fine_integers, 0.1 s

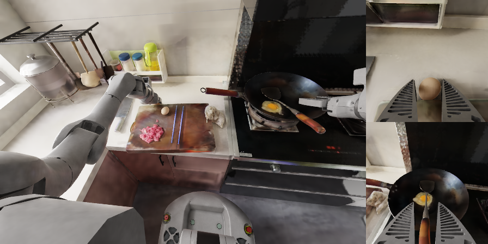R 509 -349 257, 78 13 -61, 17 -99 0, 54. L 716 357 28, 58 8 -81, 12 -99 -1, 63. Base. Head 9 51. Camera 46 33 663, 62 15 -77, 13 -99 -9
50885,-34857,25690,-27483,-2353,-13452,5351,71572,35676,2850,-29416,-1680,-9520,6277,0,0,0,1519,8830

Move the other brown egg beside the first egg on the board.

50883,-34859,25693,-27480,-2347,-13471,5524,71604,35648,2815,-29446,-1702,-9526,5585,-9,2,-2,1521,8819
